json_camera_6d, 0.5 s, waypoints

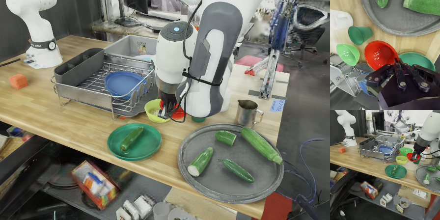R 15 12 830, -2 52 85, -41 77 -49, 6. Camera 602, 0 -83 -56
{"arm": {"position": [0.015, 0.012, 0.830], "rotation": [0.914, 0.354, -0.197, -0.405, 0.774, -0.486], "gripper": 0.006}}

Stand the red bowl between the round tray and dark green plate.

{"arm": {"position": [0.021, 0.078, 0.869], "rotation": [0.927, 0.336, -0.168, -0.374, 0.787, -0.491], "gripper": 0.000}}
